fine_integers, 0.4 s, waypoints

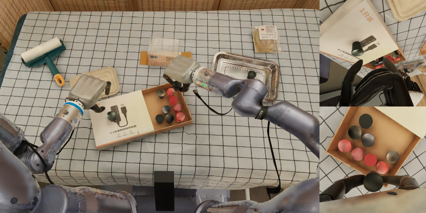R 421 -18 93, -14 10 -99, 60 80 0, 23, tips -1 97 113, -16 119 140, -25 79 102, -36 79 79, -53 78 71. L 342 215 115, 3 -59 -81, 96 -20 17, 39, tips 35 90 118, 61 123 134, 54 77 86, 61 79 67, 72 81 52. Camera -3 -1 860, 41 4 -91, 7 -100 -2
42088,-1837,9328,-9384,-28273,-798,2350,-129,9706,11315,-1555,11915,13958,-2543,7872,10227,-3618,7854,7866,-5261,7845,7113,34242,21450,11531,20432,15776,-4869,3892,3511,9009,11764,6072,12262,13445,5366,7654,8587,6075,7888,6722,7151,8094,5181

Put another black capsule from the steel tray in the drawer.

39238,2605,9301,-6728,-28975,-557,0,-130,9703,11322,-1555,11908,13956,-2540,7870,10220,-3617,7854,7864,-5260,7845,7111,34217,21440,11527,20427,15776,-4878,4691,3505,9017,11752,6072,12221,13436,5366,7654,8587,6075,7888,6721,7151,8094,5181
